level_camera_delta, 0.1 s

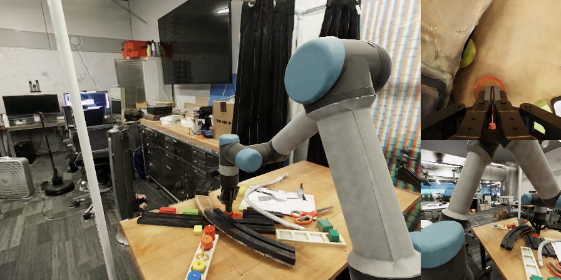R 66 494 797, 0 100 0, 65 0 76, 1. Camera 524, -1 25 97, 100 2 0

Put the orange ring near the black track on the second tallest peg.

R502501506499500500499
